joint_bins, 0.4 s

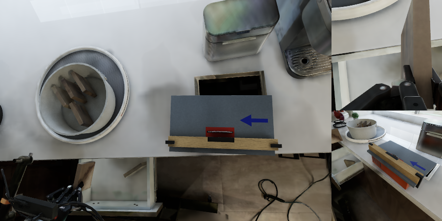R joints 38 -37 18 -168 -41 145 -91, 291 256 142, 60 -7 -79, -7 -100 3, 17. Camera 456 -173 881, 17 17 -97, 9 -98 -16

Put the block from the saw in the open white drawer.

105 163 149 132 88 157 164 0
